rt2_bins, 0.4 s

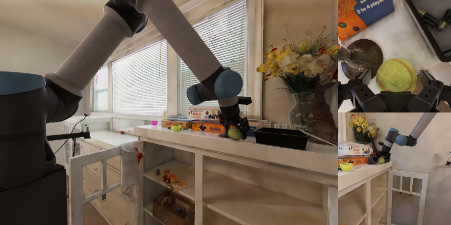R 572 -449 27, 38 -18 -91, -68 -72 -14, 85. Camera -119 -448 148, 90 44 -3, 44 -90 -1

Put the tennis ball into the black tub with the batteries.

0 128 128 128 128 128 128 123
